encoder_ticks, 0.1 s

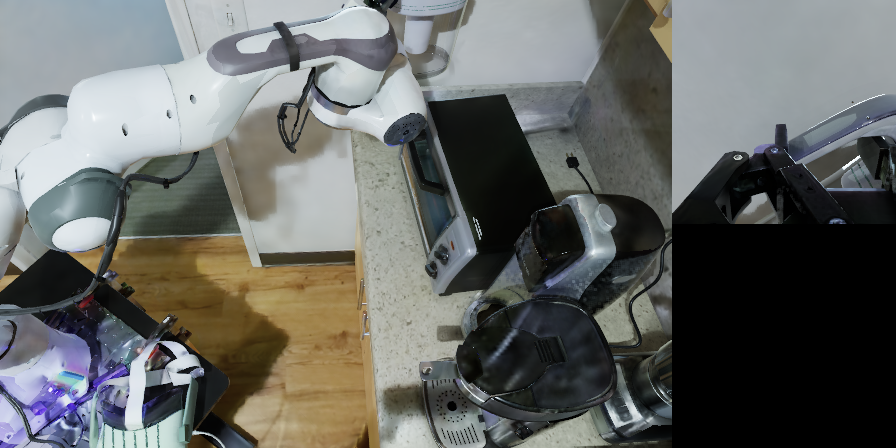R joints -34 40 5 -66 91 106 18, 814 -213 422, 72 70 1, 41 -43 80, 55. Camera 96 -637 937, 45 29 -84, 55 -84 0
1659,2500,2107,1295,3088,3252,2258,55

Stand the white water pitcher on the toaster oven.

1658,2451,2108,1232,3123,3331,2239,55
